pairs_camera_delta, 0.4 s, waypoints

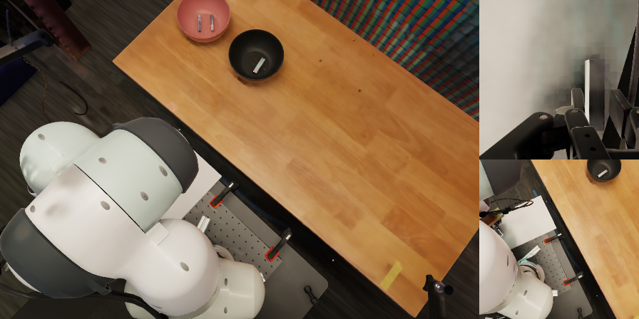R -331 169 994, 24 39 89, -44 86 -25, 22. Camera 1006, 0 -20 -98

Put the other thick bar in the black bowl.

position x=-3 y=+2 z=+5 rotation rx=+0.3 ry=+0.5 rz=+0.0 grip=-1
